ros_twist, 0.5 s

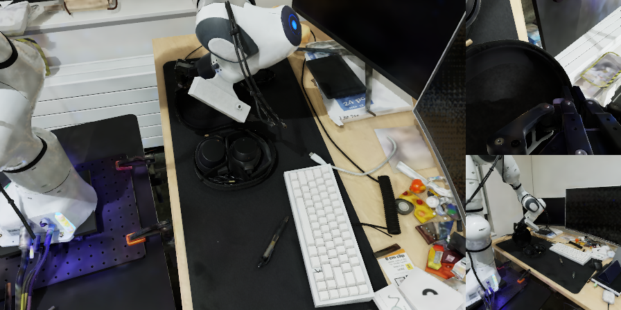R 322 131 167, -52 50 -69, -72 19 67, 8. Camera 229 -532 774, 19 57 -80, 95 -31 0

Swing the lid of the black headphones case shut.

twist: {linear: {x: 0.002, y: -0.100, z: 0.003}, angular: {x: 0.71, y: 0.02, z: 0.00}}
gripper: {position: 0.000}
